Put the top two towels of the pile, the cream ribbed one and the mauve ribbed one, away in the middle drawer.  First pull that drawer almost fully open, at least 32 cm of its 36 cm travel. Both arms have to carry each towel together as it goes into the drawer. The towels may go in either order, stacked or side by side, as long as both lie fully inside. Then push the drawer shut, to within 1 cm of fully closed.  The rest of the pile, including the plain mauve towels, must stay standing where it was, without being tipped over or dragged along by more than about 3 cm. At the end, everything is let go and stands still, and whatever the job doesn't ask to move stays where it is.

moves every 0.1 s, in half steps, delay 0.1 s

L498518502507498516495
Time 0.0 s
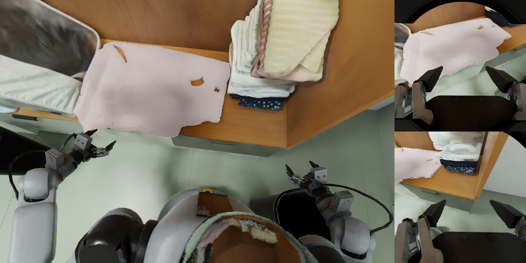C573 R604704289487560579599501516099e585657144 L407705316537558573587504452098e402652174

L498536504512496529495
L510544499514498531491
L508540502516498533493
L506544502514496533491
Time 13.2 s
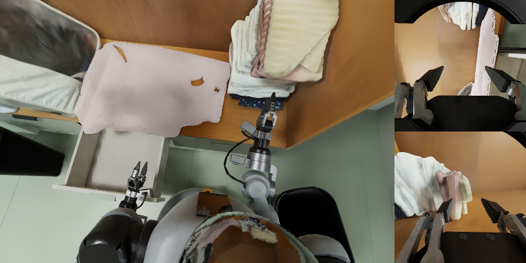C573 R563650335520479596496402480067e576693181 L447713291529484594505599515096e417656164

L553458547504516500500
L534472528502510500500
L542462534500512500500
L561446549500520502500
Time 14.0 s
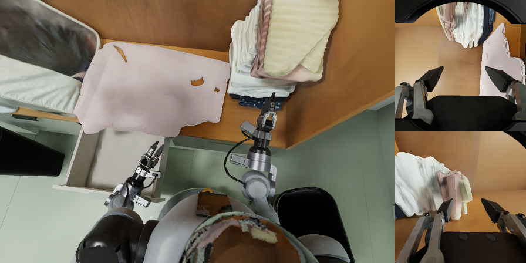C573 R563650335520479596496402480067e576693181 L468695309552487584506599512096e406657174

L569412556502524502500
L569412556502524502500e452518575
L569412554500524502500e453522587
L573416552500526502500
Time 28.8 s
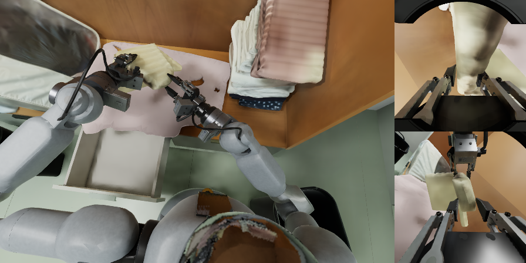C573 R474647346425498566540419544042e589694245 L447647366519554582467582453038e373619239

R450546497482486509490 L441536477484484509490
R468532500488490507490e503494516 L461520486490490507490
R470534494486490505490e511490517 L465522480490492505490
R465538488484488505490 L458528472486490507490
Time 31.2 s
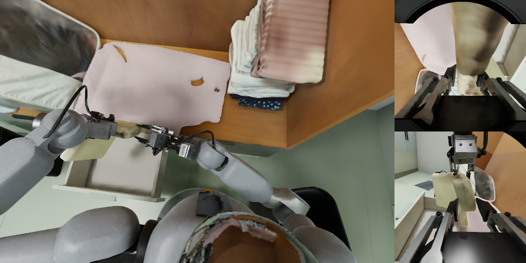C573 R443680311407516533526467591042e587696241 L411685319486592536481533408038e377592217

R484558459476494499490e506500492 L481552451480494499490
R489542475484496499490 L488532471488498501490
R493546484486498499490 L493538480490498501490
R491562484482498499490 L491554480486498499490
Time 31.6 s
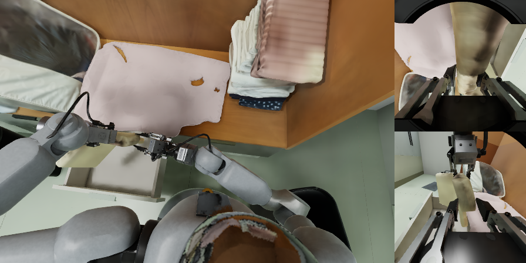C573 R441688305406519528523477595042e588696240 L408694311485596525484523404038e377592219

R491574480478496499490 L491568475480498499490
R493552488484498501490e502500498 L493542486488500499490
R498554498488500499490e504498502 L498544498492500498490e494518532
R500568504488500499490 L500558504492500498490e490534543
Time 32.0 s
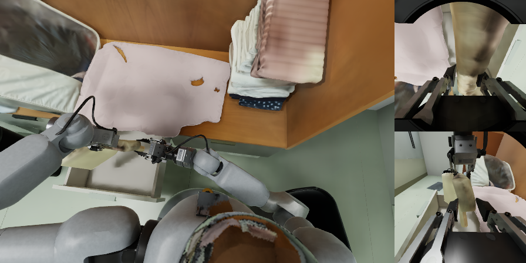C573 R439698302405522524522487597042e587697238 L406705307485598515485513402038e375596225

R500582506484500499490 L500572504488500499490
R500558502488500499490 L500546502492500500490
R500558506492500498490 L500544506496500500490
R500568508492500500490 L501556510496500500490
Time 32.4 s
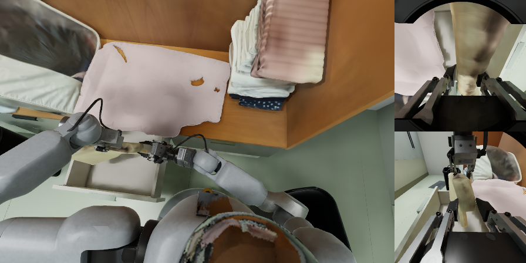C573 R439709303406524523522493597042e587697237 L406717308485599509486507401038e373604233

R502584506490500501490 L502572508492500498490
R502560502490500501490e498498508 L500548504
R502560502492500500490e499498512 L500546506
R502572508 L503558512
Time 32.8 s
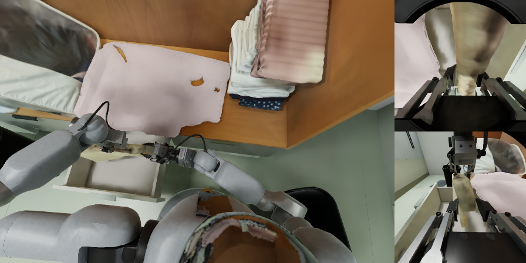C573 R439721304405525521521497598042e586697238 L406729308486599505486503401038e373614238

R502588508 L503572510498500500490
R502560504 L500546508
R502560504496498500490 L500546506500498502490
R502572506 L500556508
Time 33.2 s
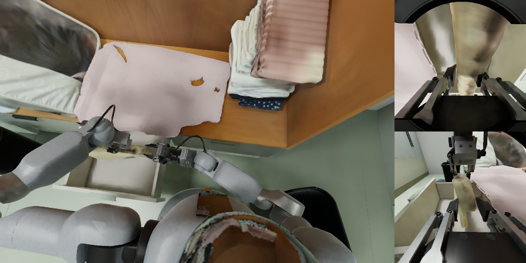C573 R439732305405524521521498598042e584697239 L406740310485599504486502401038e373623241

R504584504 L502566508
R502562502 L500546506
R502552502 L500538508e506540500
R502550504498500500490e487498519 L503534510e508540498
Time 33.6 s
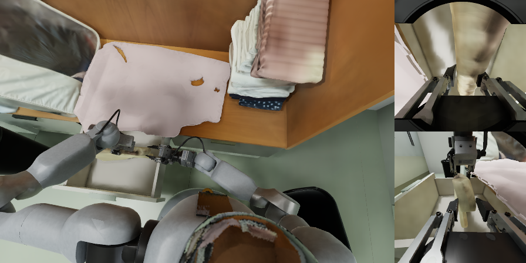C573 R439744306405524520520498598042e580698240 L406751310484599504487502401038e374631243

R504548504e489496521 L502532506502500500490
R504540502 L502524508
R504536502 L504520508
R504532502 L504516506
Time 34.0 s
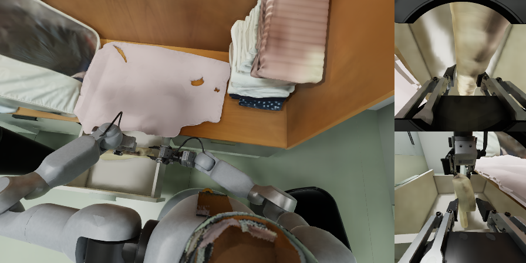C573 R439750307405523520520497598042e578697243 L406757311484599505487503401038e375637243

R504528500 L504514504
R504524498 L504514502
R504522496498498500490e497496516 L502514500
R502522496e497494518 L502516500500500502490
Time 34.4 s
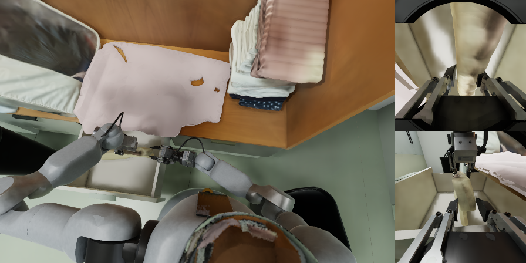C573 R439754308405524520520498598042e577697244 L406760312484599505487503401038e376639243

R502520496 L502516500
R500514494 L500512498
R498504494 L498506498
R498502496 L498504500
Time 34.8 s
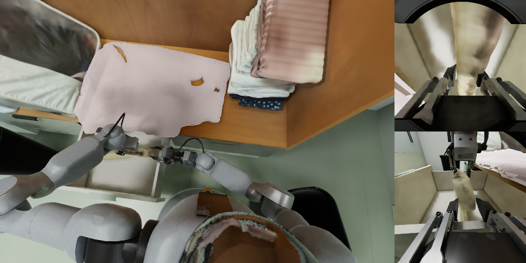C573 R440757308405524520520498598042e576697246 L407761312483598505488503401038e376641244

R498502496
R498500496
R498500496
R500500496
hold
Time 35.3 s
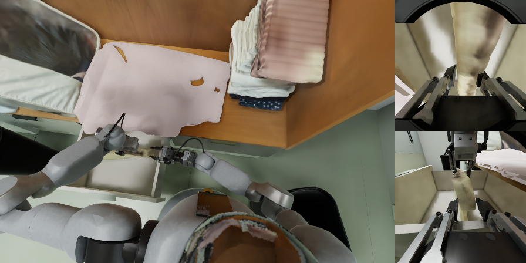C573 R440757308405524520520498598042e576697246 L407762312483598505488503401038e376641244

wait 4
R498498500500500502526 L500502502500500500506
R498498500500500502526
R498500500500500500523 L498502504
R506510500500500498508 L498498508502500500506
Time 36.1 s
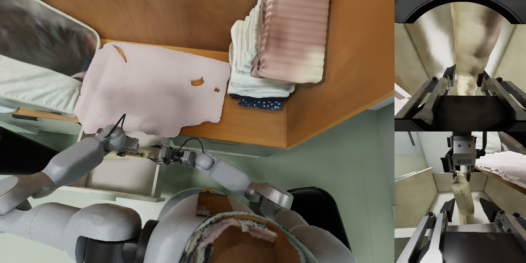C573 R439755307404522519519498598062e576697246 L407762311483598504488502401040e376641244

R506510500 L499496510
R504508500 L500496508
R504506500 L500496508
R502506500 L500496506
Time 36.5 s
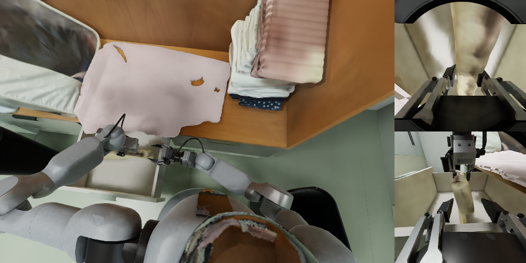C573 R439756307404522519519498598066e576697246 L407762311483598504488502401040e376641244

R529494490 L500498506
R555484483 L500498504
R563470482504502498500 L502502504516502497500
R551454487508504500500 L504508504530502494500
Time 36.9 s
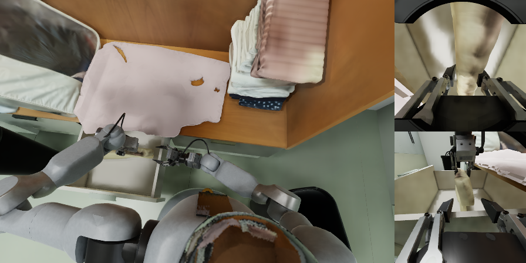C573 R447756306405525520520498598066e584696243 L407762313484598508487506401040e376640243

R542442496516506497500 L506510492532504494500
R540444504522510495500 L509512487532504492500
R533434512530512494505 L509512487534504492500
R531434514532512492505 L507512488534504492500
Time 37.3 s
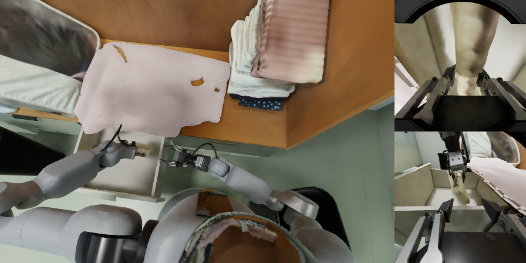C573 R458748306408526529525484595067e596694238 L407763315489594533486532406040e374632239

R531430514533512490506 L507514488532504492500
R531432512533514490500 L505512490532506492500
R531432510532514492505 L504514492534506492500
R531436510531512490500 L502516492534504492500
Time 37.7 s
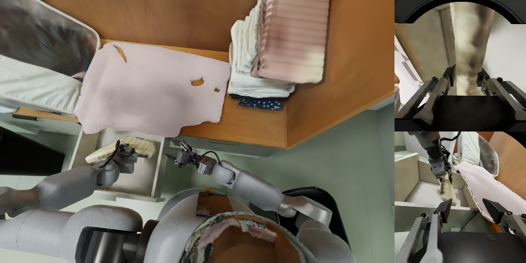C573 R466736311414525545532459585073e605691233 L409764316496582557485556418040e373630237

R533436514533512490500 L499532488526504492500
R531436512531512490500e518494469 L495546488518504493500
R531440510531514490500e514496467 L491552490516504495500e514564463
R535436518531516490500 L490550493518504497500e518568461
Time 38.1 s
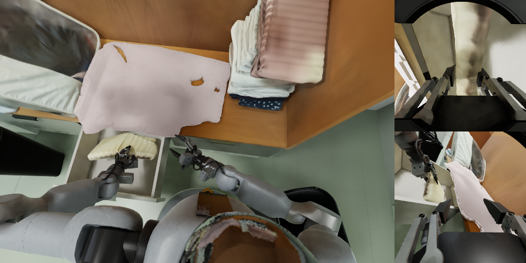C573 R473725314421520558535437569076e610689229 L411770315503570571487571431040e375638234

R535438518531514490507 L488542495504502500514
R533436516533512490507 L488534499490502505514
R533442512531512490507 L494528500486502507520
R535442514531514490500 L499534490486502505512
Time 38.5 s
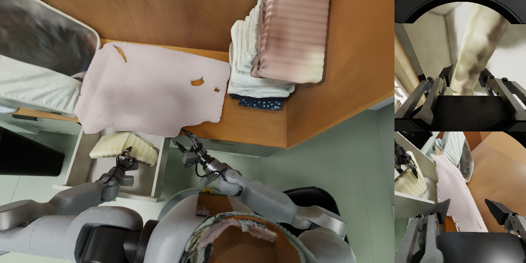C573 R481713319430511570535419547082e614687226 L409778315504570571485571431054e377646230

R535442514531514488500 L499540486486502505517
R533442514531514488500 L499544486484502505512
R533442514533512490505e505498486 L501544488484502505518
R533444514533512490505e503500484 L499544490484502505512
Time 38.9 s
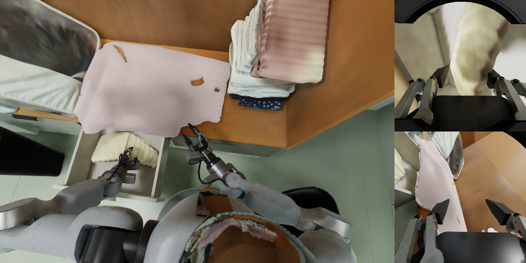C573 R489701323438499578530407523084e616685225 L409785313502577564482563425073e378650231

R541446520531516488506 L498546492484502505517
R539442520531516488500 L498546496484502505512
R537442520531514488505 L498548496484500505512
R537442522533514488500 L498550496486500505507
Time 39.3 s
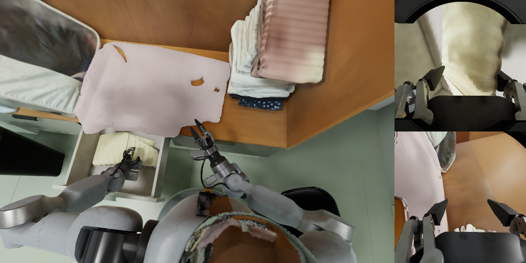C573 R497691326446485583522403497091e617685223 L409794313501583555480554418093e380654233

R539440522533514490505e493506482 L497520490492502504500
R539444522531514488500e489510475 L497490482
R549452521525518491500 L499472476e487472487
R557452521520520493500 L504470474e485470485
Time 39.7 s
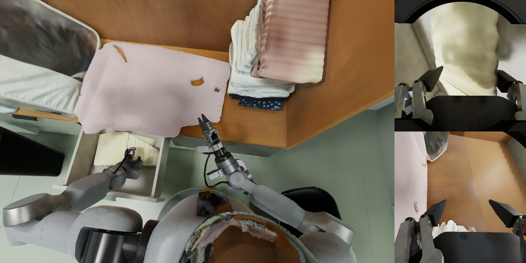C573 R505679330452470583512405473096e617685220 L408796311499586552478550416098e381656234

R537470512510514497500 L505480482
R541472510504514500500e483512455 L505480484
R555472511500520502500e478514437 L505474480
R565470514500522504500 L503474478
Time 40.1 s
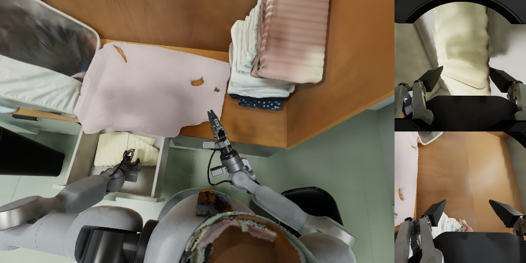C573 R514673333461466586505406465096e616685216 L409790308499586551477550416098e379651232

R563468512498522504500 L505486486
R567472512494522502500e479506447 L504496494
R569470510494522504500e470512436 L504502496
R550478507496516506500 L500504492
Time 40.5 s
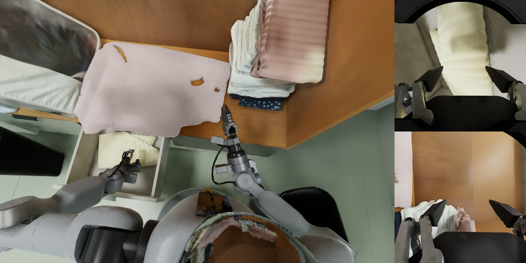C573 R528669336476468592501405467096e614686207 L409788307499586552477550416098e377648232

R548478507496516504500 L500504492
R561476508494520504500e465512458 L500504494
R569468510496524504500e453516449 L500502494
R548480505496516504500 L500502494
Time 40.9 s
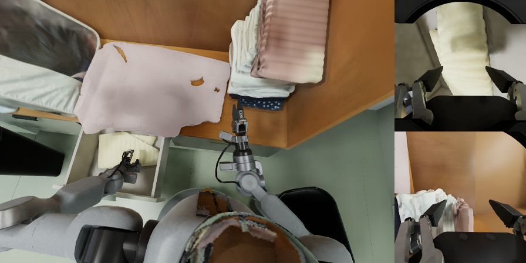C573 R539665338489471595498404471096e609688199 L409788307499586552478550416098e377648232

R548480507496516504500 L500502496
R561478508494520504500e452514469
R565470510496522504500e436520464
R550480505496516504500
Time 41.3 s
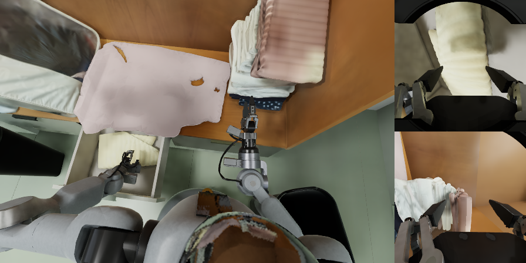C573 R550661340502475597496403475096e602690194 L409788306499586551478550416098e377648232

R540482506498514504500
R538484506498514502500e443514479
R534482506498512502500e430516474
R534490502496510504500
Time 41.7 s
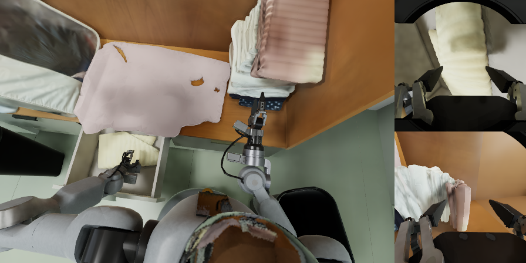C573 R558658341512477597495403477096e593693191 L409788306499586551478550416098e377648232

R524490503498508502500
R518490501500506502500e447508485
R514490501500504502500e439508482
R518496501498506502500
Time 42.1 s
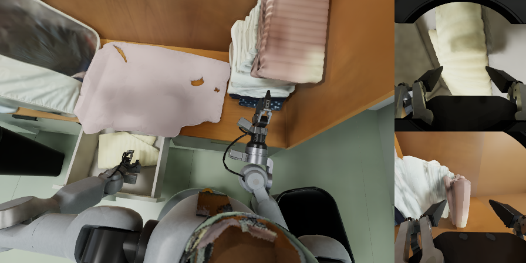C573 R562657342517478596495402479096e585694188 L409788306499586551478550416098e377648232

R516494501
R514492501500504502500
R514490501500504502500e474504500
R508492502e474504498
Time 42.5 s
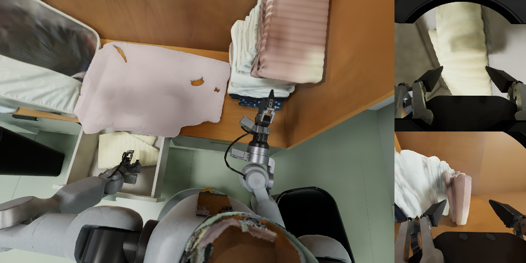C573 R565656342520479596495402480096e581695187 L409788306499586551478550416098e377648232

R506496500
hold
hold
hold
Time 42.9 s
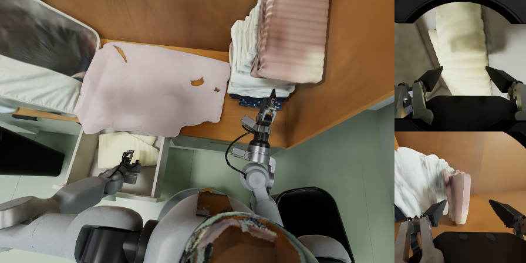C573 R566656342521479596495402480096e578695187 L409788306499586551478550416098e377647232

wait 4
L506460502516500497500
L512422503532500496500
L518408495534500496500
L524406497536500494500
L520404501536502494500
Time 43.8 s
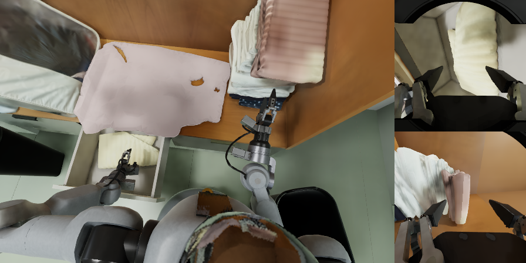C573 R566656342521479596495402480096e578695187 L410773307500573569479567429098e375640230

L520406497536502494500
L520406501536500494500e497482484
L522410501536500494500e499490480
L529412510536502494500
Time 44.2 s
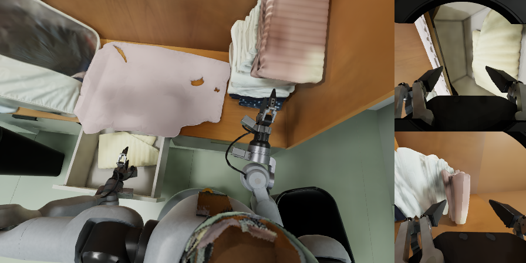C573 R566656342521479596495402480096e578695187 L414752308503551586482585450098e374635229

L535418514534504492500
L548420525531506490500
L556422531531508490500
L569424542531510488500
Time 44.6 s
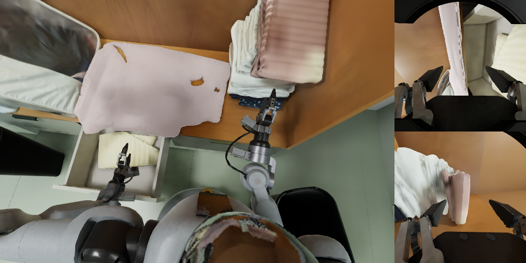C573 R566656342521479596495402480096e578695187 L421736311508529595486595472098e374636226

L575428548531512486500e512542467
L581428553531514486500e516550467
L577436552529512486500
L577434554527514488500
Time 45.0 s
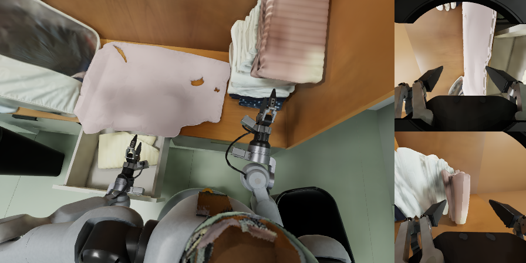C573 R566656342521479596495402480096e578695187 L437721320519506598494600495098e377644221

L577432554525516489500
L579432547520520491500
L579432546516520493500e510526505
L581424543512524495500e503510510
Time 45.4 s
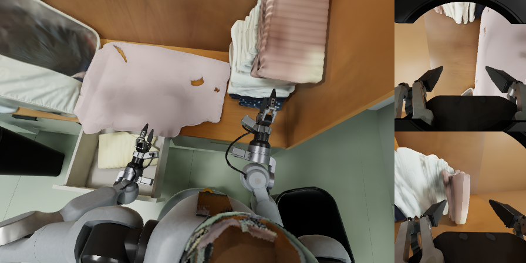C573 R566656342521479596495402480096e578695187 L453708330530489595502599511098e379652222

L581420541508526496500
L580414539504528500500
L580412535502530502500
L582410533500532502500
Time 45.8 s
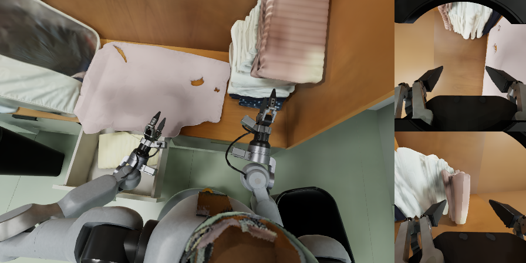C573 R566656342521479596495402480096e578695187 L469693338547486587506599513098e379651227

L582412533500532502500
L580410533500532502500
L578412534500532504500
L576412534500532504500
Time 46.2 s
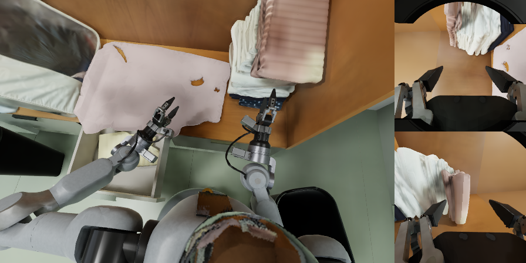C573 R566656342521479596495402480096e578695187 L485677345566489574507599509098e377647234

L576412536500530502500e516538531
L576412536500530502500e526554541
L572414536500530502500
L568414540500528504500
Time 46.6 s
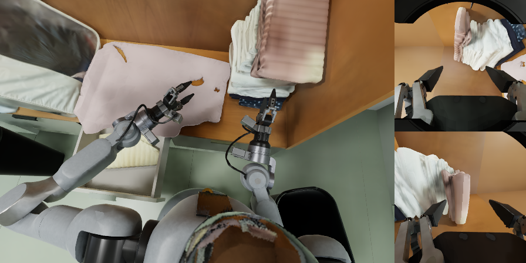C573 R566656342521479596495402480096e578695187 L502661351582492557506600506098e381654243

L570416540500528504500
L572418538500530502500
L570420540498530502500
L569422542498528504500
